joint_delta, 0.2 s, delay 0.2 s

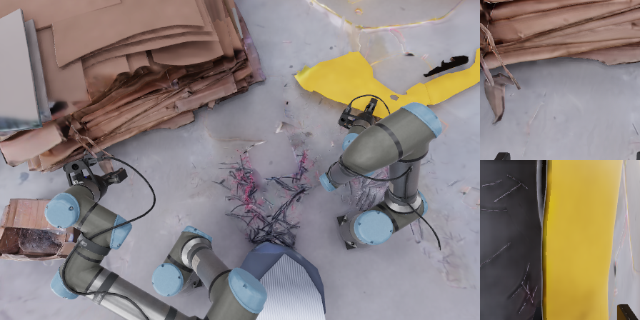R joints -74 -119 -149 37 41 -51, 487 -585 74, 63 -59 -50, 40 -30 86, 55. L joints -46 -53 -110 -84 71 40, 375 436 428, 51 1 -86, 1 -100 -1, 88. Camera 46 -30 1387, 26 4 -96, -24 -97 -10

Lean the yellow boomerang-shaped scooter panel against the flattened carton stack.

R506613537389448447499
